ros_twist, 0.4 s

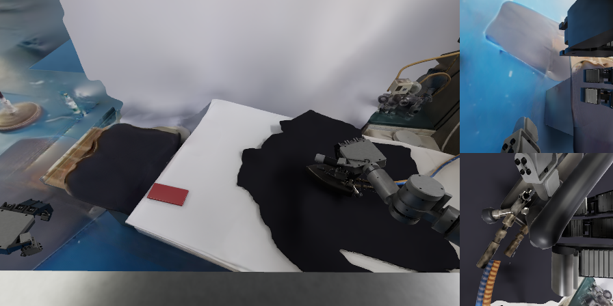R 538 -426 119, 3 -11 -99, -90 42 -7, 21, tips -60 -77 126, -66 -109 132, -37 -113 120, -6 -90 63. L 310 624 70, -8 12 -99, 91 41 -2, 86, tips -59 65 140, -76 159 130, -55 188 129, -11 105 32. Base. Camera 58 -1 775, 64 0 -76, 0 -100 0

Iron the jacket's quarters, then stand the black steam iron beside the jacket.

right_twist: {linear: {x: 0.061, y: -0.636, z: 0.031}, angular: {x: -0.16, y: -0.12, z: -1.22}}
right_gripper: {position: 0.000}
right_thumb: {thumb_x: 0.000, thumb_y: 0.000, thumb_z: 0.000}
right_index: {index_x: 0.000, index_y: 0.000, index_z: 0.000}
right_middle: {middle_x: 0.000, middle_y: 0.000, middle_z: 0.000}
right_ring: {ring_x: 0.000, ring_y: 0.000, ring_z: 0.000}
left_twist: {linear: {x: 0.000, y: 0.000, z: 0.000}, angular: {x: 0.00, y: 0.00, z: 0.00}}
left_gripper: {position: 0.087}
left_thumb: {thumb_x: 0.000, thumb_y: 0.000, thumb_z: 0.000}
left_index: {index_x: 0.000, index_y: 0.000, index_z: 0.000}
left_middle: {middle_x: 0.000, middle_y: 0.000, middle_z: 0.000}
left_ring: {ring_x: 0.000, ring_y: 0.000, ring_z: 0.000}
cmd_vel: {linear: {x: 0.000, y: 0.000}, angular: {z: 0.008}}
